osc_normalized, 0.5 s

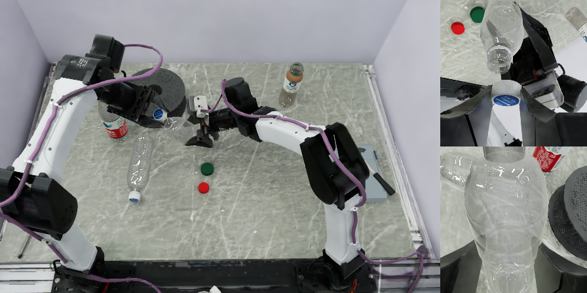R 367 78 124, -3 94 -33, 97 11 23, 53. L 334 135 252, 28 -42 -86, 80 -40 45, 29. Camera -176 13 948, 52 -3 -86, -2 -100 2

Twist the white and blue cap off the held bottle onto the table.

[0.005, -0.006, 0.000, 0.000, 0.000, 0.000, 0.08, 0.004, -0.002, -0.005, 0.012, -0.009, -0.015, 0.66]
